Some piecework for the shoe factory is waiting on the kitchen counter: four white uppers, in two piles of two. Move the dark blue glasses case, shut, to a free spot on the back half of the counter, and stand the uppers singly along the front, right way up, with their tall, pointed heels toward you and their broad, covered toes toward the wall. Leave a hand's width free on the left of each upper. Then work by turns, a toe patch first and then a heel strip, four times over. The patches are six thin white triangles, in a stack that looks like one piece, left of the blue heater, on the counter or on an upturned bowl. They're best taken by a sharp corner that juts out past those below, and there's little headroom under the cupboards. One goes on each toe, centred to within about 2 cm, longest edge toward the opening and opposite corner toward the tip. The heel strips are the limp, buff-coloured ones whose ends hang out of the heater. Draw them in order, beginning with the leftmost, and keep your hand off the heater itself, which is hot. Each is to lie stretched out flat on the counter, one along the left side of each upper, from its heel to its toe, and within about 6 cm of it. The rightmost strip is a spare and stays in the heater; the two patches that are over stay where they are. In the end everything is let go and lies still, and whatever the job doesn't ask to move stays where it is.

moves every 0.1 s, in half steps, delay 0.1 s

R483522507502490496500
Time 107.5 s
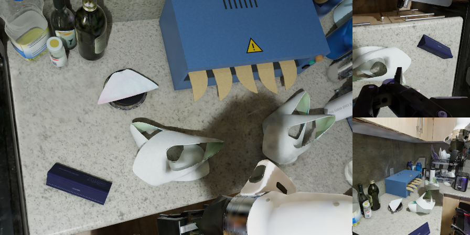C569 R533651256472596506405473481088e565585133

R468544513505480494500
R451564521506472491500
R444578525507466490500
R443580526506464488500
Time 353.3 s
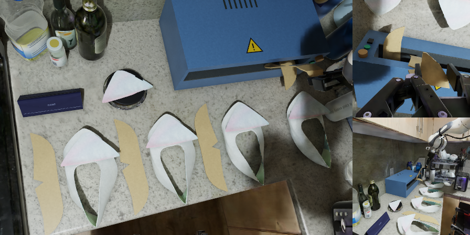C569 R627666341490594532409504459040e573576221

R506466498492506496490
R507490490492506496490
R508500487492506496490
R507502485492504496490
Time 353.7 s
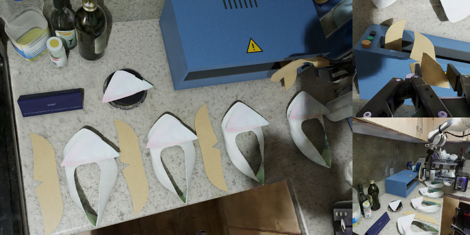C569 R626662342490594532409504460040e573575221

R508502487492504496490
R505500489495504496490
R503498493
R500498497
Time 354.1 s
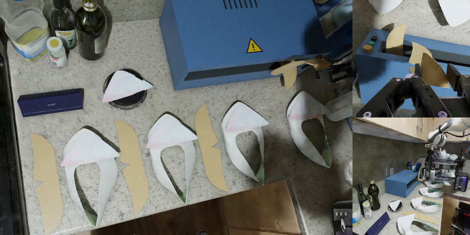C569 R627663341492595529408504461040e573575221

R499496498
R499496498
hold
hold
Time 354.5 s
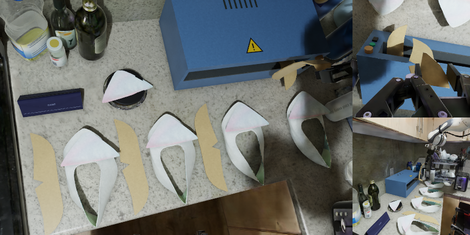C569 R627662341492595529408504462040e572575220

hold
hold
hold
hold
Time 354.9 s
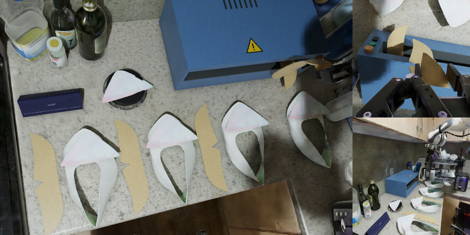C569 R627662341492595529408504462040e572575220

hold
hold
hold
hold
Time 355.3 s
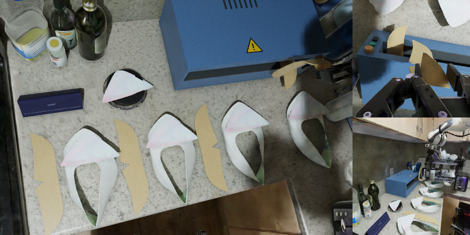C569 R627662341492595529408504462040e572575220

hold
hold
hold
hold
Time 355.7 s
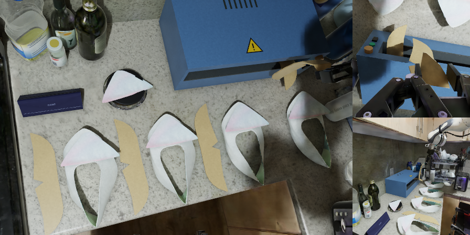C569 R627662340492595529408504462040e572575220

hold
hold
hold
hold
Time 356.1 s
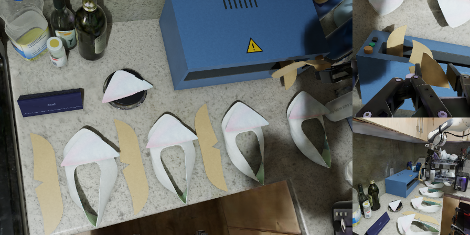C569 R627662340492595529408504462040e572575220

hold
hold
hold
hold
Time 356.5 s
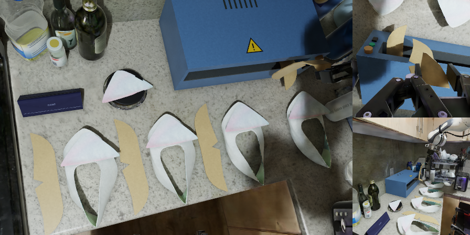C569 R627662340492595529408504462040e572575220

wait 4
R516500478
R532500455
R545514439498498501490
R547524432
R533550449498496501490
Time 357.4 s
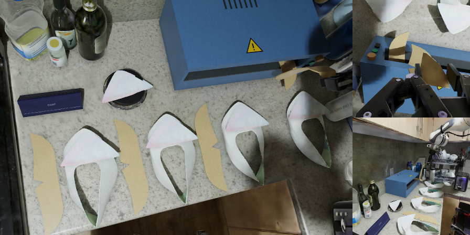C569 R633664333493596527408504461040e573574218

R515570472498496501490
R501586492498498501490
R499594506
R504598502497500500490
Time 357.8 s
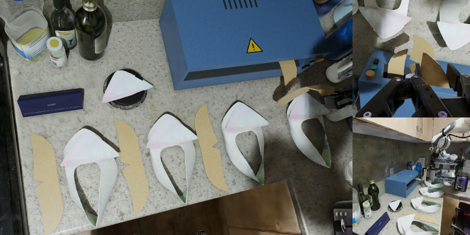C569 R634674327493597524408503460040e574575218

R508596494496500498490
R514588478494500499490
R519580464493498497490
R523574456492498496490
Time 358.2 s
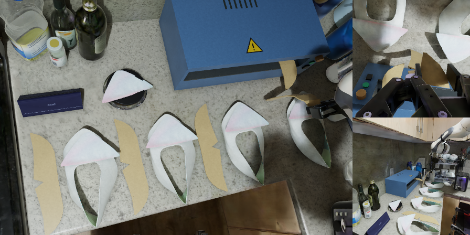C569 R634687323492598521408501461040e575576221

R525572453491498494490
R524576451491498494490
R524580451490498493490
R523584454488498494490
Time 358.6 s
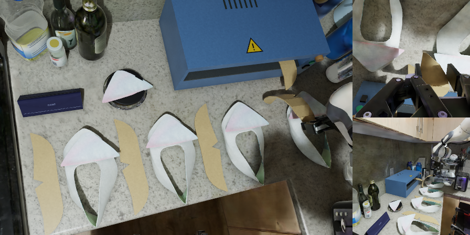C569 R636697315493598516408500461040e577577222

R525584455488498494490
R526586457488498494490
R526586457490498493490
R525588460490498493490
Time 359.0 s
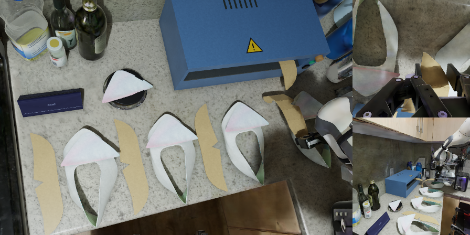C569 R638709307494599510408498461040e579579224

R524588461490498493490
R525590463490496493490
R524590465490496493490
R524586468490496493490
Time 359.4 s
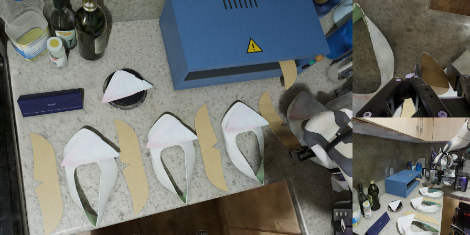C569 R640721300495600505408498461040e581582227

R525578473490496493490
R524566478490498493490
R522546489494498495490
R520538493495498493490
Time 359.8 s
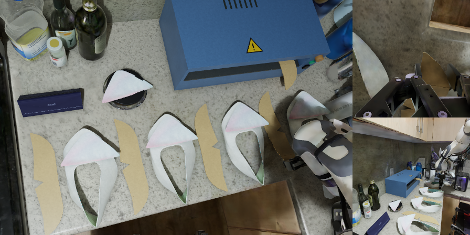C569 R640730295496600501408497461040e583586231

R520534498497498495490
R520532498498498494490
R520532498498498494490
R519526499498496494490
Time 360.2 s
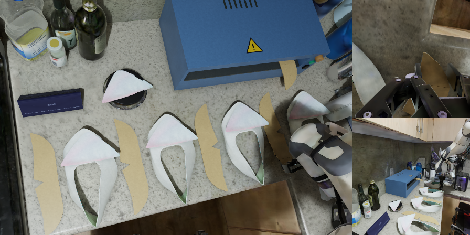C569 R641734294497600500408497461040e584588232

R519526499497496495490
R519526499
R519528499
R519528499
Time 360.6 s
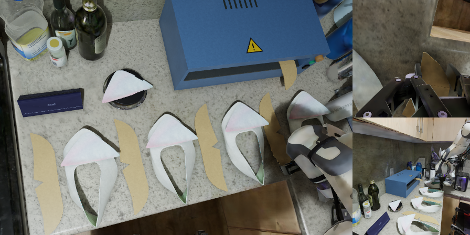C569 R641736293497600499408497461040e585589233

R520524500
R520518503
R520514503
R519512506
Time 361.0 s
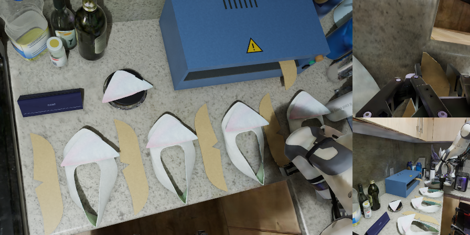C569 R641738292497600499408497461040e585590234

R519510506
R519510506
R516510506
R512508506
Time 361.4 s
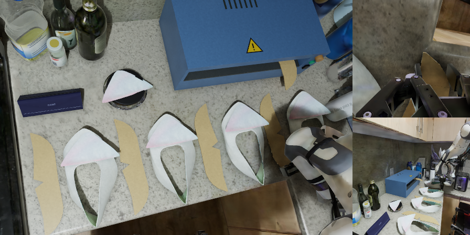C569 R643738292498600499408498460040e585590234

R506506505
R503502505
hold
hold
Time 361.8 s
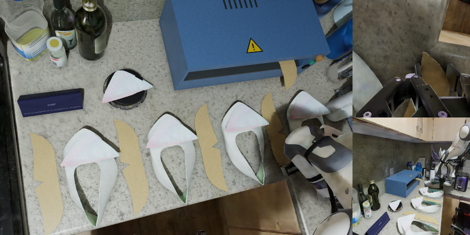C569 R644739293499600499409498459040e586591236

hold
R498498497
R498498497
R498498497
R498498497
R498498497
R498498497
R498498497501502502514
R498498497501502502511
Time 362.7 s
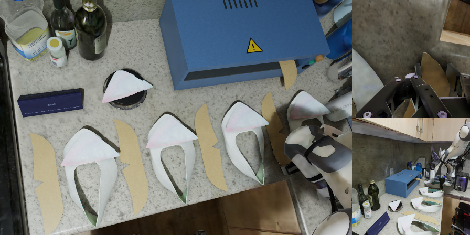C569 R644739293499600499409498459040e586591236

R498498497501502502511
R498498497
R496498498
R496498498
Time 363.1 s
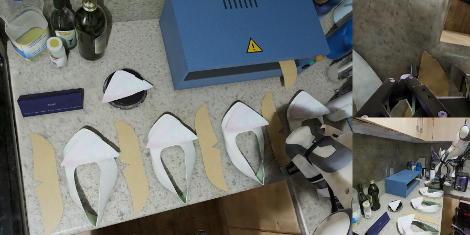C569 R644739293499600499408498460051e586591236

R494498499
R494498502
R494498502
R495496503
